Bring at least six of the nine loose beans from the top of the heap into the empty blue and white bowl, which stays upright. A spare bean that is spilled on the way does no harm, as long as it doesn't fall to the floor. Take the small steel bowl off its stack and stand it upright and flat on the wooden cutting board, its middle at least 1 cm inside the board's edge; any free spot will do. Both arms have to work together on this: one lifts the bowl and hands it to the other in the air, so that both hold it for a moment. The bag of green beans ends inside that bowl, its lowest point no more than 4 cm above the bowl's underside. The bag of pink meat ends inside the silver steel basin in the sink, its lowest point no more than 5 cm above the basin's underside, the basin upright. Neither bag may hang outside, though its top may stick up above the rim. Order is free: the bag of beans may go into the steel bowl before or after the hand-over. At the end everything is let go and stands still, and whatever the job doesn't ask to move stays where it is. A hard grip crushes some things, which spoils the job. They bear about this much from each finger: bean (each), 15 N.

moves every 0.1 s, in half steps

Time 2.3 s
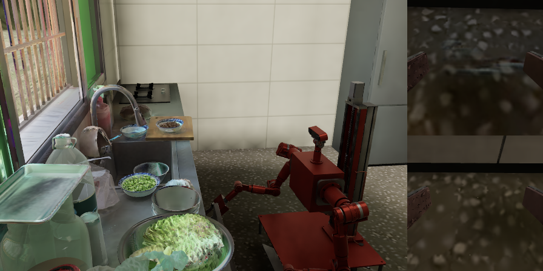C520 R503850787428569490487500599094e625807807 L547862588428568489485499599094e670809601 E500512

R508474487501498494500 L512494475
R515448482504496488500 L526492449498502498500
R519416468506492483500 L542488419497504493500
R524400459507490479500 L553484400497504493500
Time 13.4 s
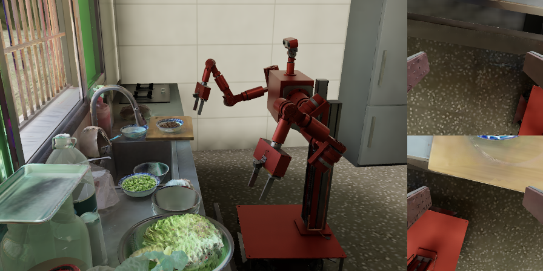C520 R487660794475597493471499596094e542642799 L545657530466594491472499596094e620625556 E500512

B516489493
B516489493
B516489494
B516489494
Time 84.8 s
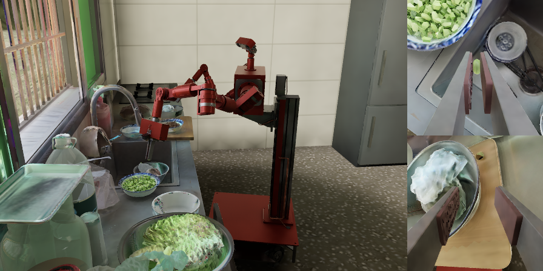C520 R450663872438573472503538592035e525667883 L435669635481595476435506576007e503584616 E531546

L539500629511538483500
L537500629511538483500
L536502630512538481500
L537502629512538481500
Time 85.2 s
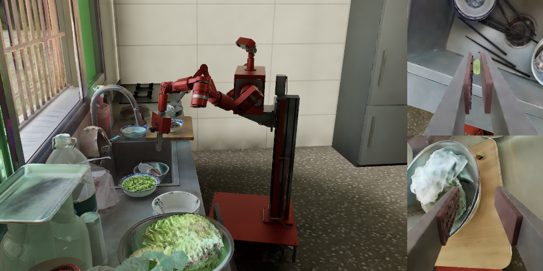C520 R450663872438573472503538592035e525667883 L444670663489599489461506592007e497579625 E531546

L527502631514540482500
L517502633514540482500
L501502635509538493500
L489502634507536503500
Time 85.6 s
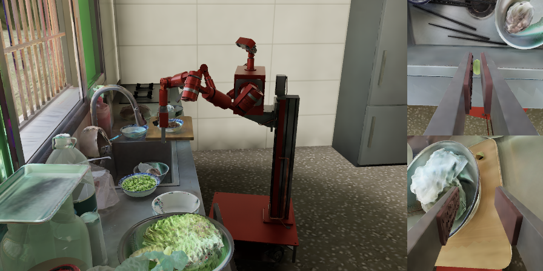C520 R450663872438573472503538592035e525667883 L446670688496600499486501599007e489576638 E531546

L471502629507534514500
L459502628508532523500
L446500623507530525500
L439500618505528524500
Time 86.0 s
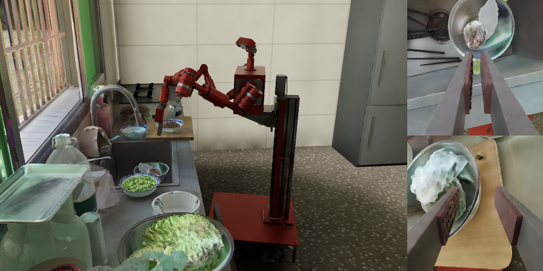C520 R450663871438573472503538592035e525667883 L435670718481598508513495599007e482576656 E531546

L436500621507530525500
L434500620507530525500
L435500618505528524500
L437500619505528524500
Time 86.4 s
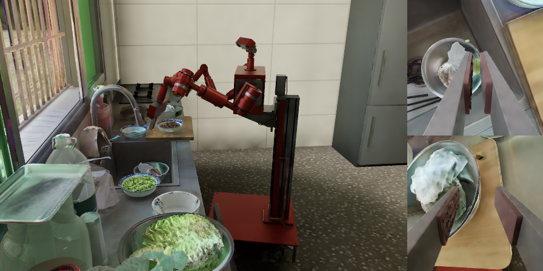C520 R450663872438573472503538592035e525667883 L421669744466592518535495593007e478581672 E531546

L437500619507530525500
L437502619507530525500
L439514609506526522500
L442526597506526522500
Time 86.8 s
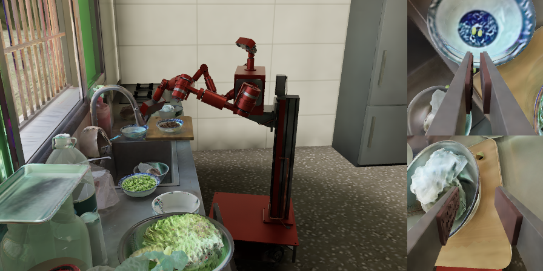C520 R450663872438573472503538592035e525667883 L406670768455583531555498583006e476590687 E531546

L448550578506518516500
L454566557507510509500
L466568540504506506500
L473560528505504504500
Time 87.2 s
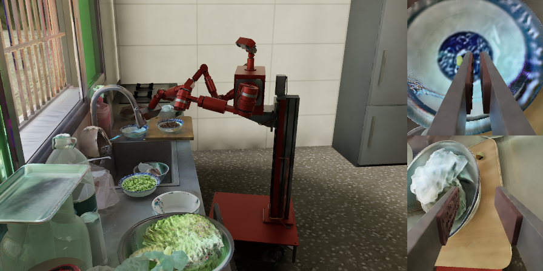C520 R450663872438573472503538592035e525667883 L397682779451578538562500579005e475605697 E531546

L487534514
L498512504
hold
hold
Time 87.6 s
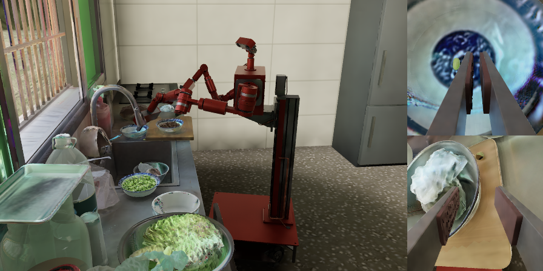C520 R450663872438573472503538592035e525667883 L395685780451578539562500579005e476608699 E531546

hold
hold
L512478492497498497510
L525456482495498496510
L538432462494494493500
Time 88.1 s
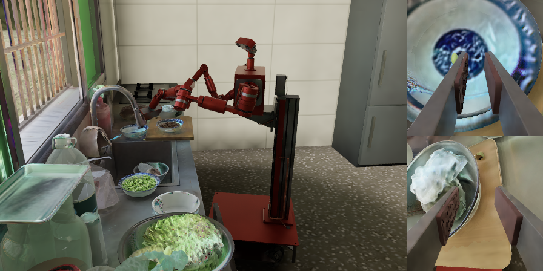C520 R450663872438573472503538592035e525667883 L399681779452579538562499579015e475604697 E531546

L548424442493492491500
L555440417493482486500
L562466396494472478500
L564484386493472475500
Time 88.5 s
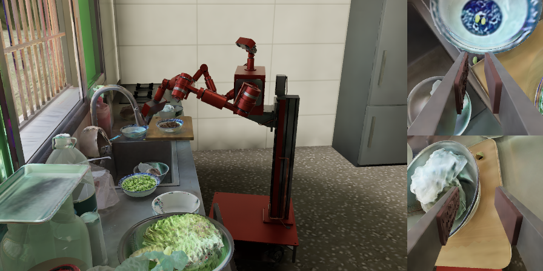C520 R450663872438573472503538592035e525667883 L411670762458587528550496586015e476587684 E531546

L562494383492472477500
L562498383494472478500
L561498387494472478500
L564498384493472475500
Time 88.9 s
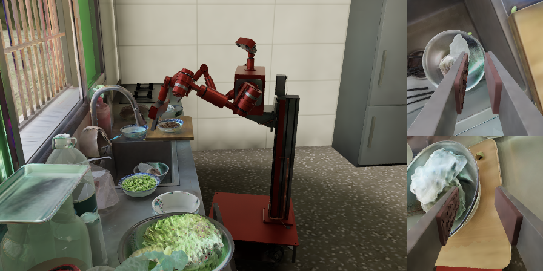C520 R450663872438573472503538592035e525667883 L425670737470594516530494595015e478579668 E531546

L564500384495472476500
L562500383495472476500
L562498383493472475500
L555498380493470475500
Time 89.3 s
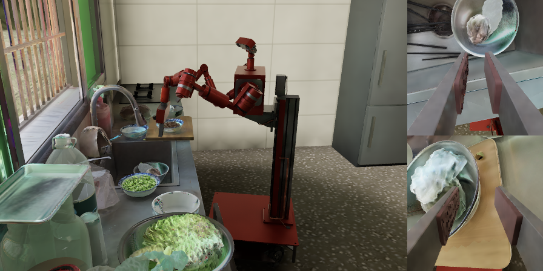C520 R450663872438573472504538592035e525667883 L441670709488599505506496600015e484576650 E531546

L550498378495470476500
L538498375495482481500
L530498372495496485500
L517498373499512493500
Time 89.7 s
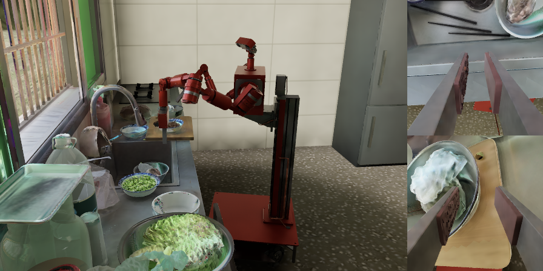C520 R450663872438573472504538592035e525667883 L448670682500600501498499600015e491579633 E531546

L510498369500524500500
L499498369502528501500
L490496370500528500500
L488496369500526500500
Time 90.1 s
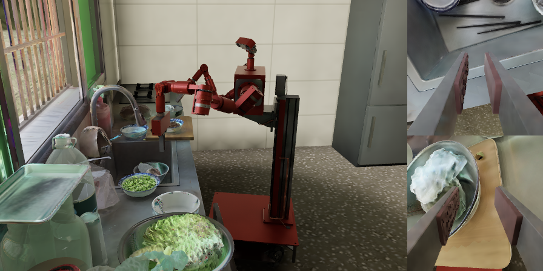C520 R450663872438573472503538592035e525667883 L448669654500600500520500598015e502587616 E531546

L487496371500526500500
L488498369500526500500
L488498369500526500500
L486500368500528500500
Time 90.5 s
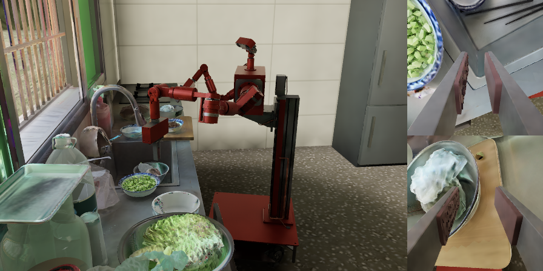C520 R450663872438573472503538592035e525667883 L444669626500600500541500591015e508593609 E531546

L485504370500528500500
L483510380500524500500
L484514389500522500500
L487514412501518498500
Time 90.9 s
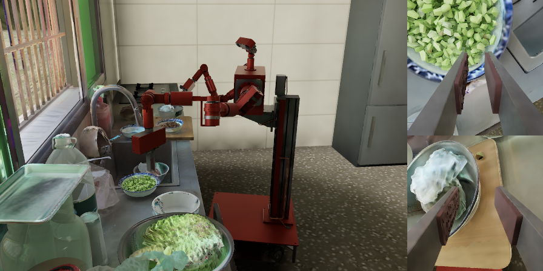C520 R450663872438573472503538592035e525667883 L441671601501600500558499582015e508595609 E531546

L490514435501514498500
L496508468500508500500
L499502491
hold
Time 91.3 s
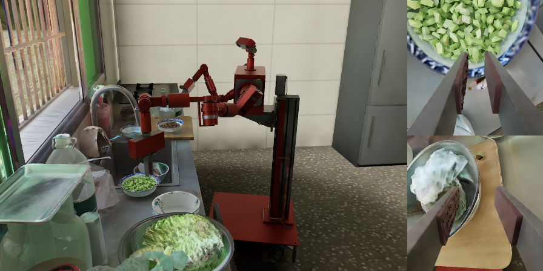C520 R450663872438573472503538592035e525667883 L441672595501600500562499579015e505596610 E531546

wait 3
L500518500
L500536500
L503536499
L503530499
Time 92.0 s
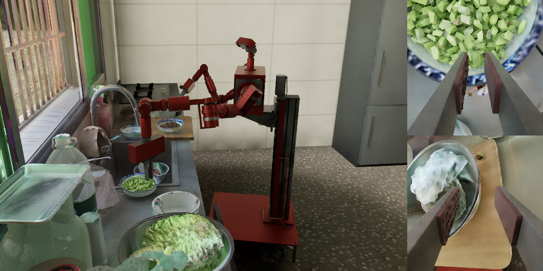C520 R450663872438573472503538592035e525667883 L440677595501600500562499578015e505598610 E531546

L500522500
L500516500
L500510500
L500506500
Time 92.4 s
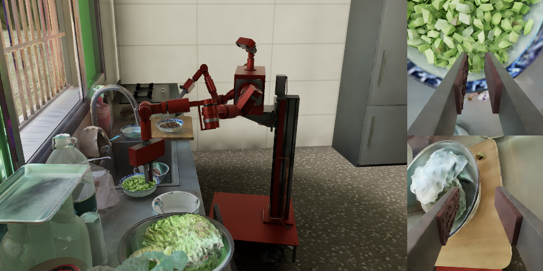C520 R450663872438573472503538592035e525667883 L440681595501600500562499578015e505599610 E531546

hold
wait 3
L500502500
L500504500
L500504500500500500492
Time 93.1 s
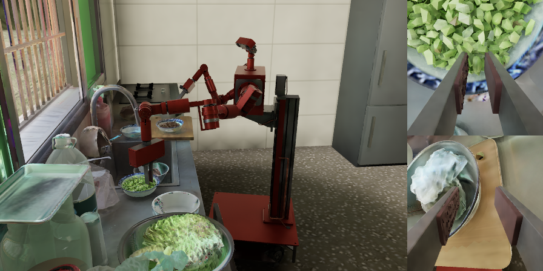C520 R450663872438573472503538592035e525667883 L440681595501600500562499578012e505599610 E531546

L500502500500500500492
hold
hold
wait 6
L500482500
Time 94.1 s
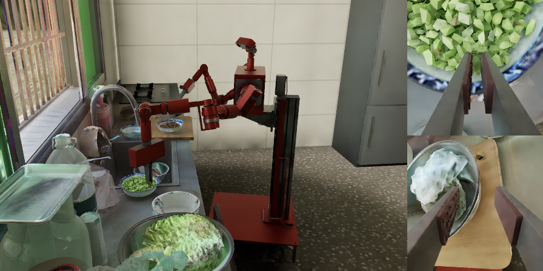C520 R450663872438573472503538592035e525667883 L440681595501600500562499579008e505599610 E531546

L501464498
L500456500
L500458500
L498476499
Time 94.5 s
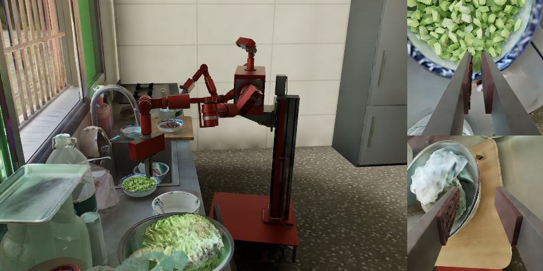C520 R450663872438573472503538592035e525667883 L441674595501600501562499579008e505597610 E531546

L497492501
hold
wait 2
L506492526500494500500
L510486552500486500500
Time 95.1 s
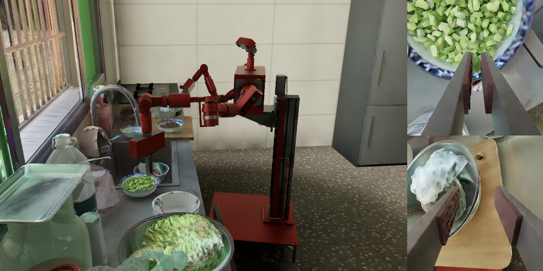C520 R450663872438573472503538592035e525667883 L441672599501600500559499581008e507596609 E531546

L511480581500482500500
L515478604500478500500
L516484620499474502500
L517492624499472502500
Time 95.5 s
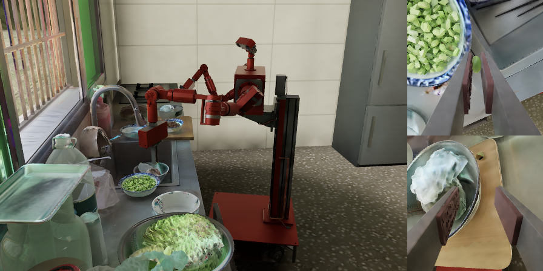C520 R450663871438573472503538592035e525667883 L445669621501600500541500591008e509594608 E531546

L514498630500472500500
L514502632502472501500
L514504632500474500500
L514504632500472500500e460454548
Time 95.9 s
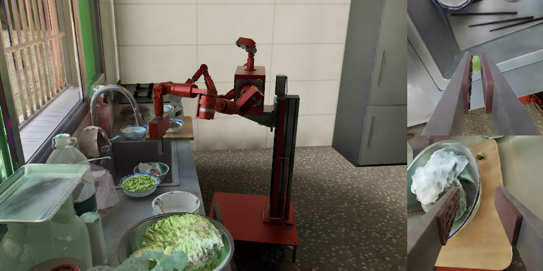C520 R450663871438573472503538592035e525667883 L448669649500600501519499598008e504588614 E531546

L513504634500472500500
L512502631500472500500
L502502633500472500500
L496502633500472500500
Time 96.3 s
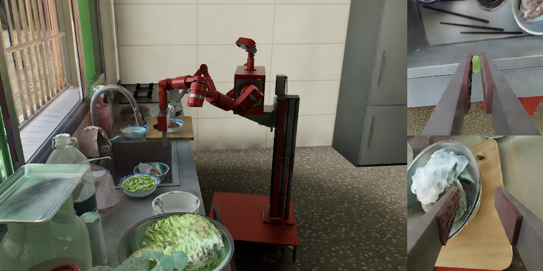C520 R450663871438573472503538592035e525667883 L449670677500600501496499600008e494579629 E531546

L484502630501488507500
L473502630503504514500
L461502627505518519500
L451502625505528524500
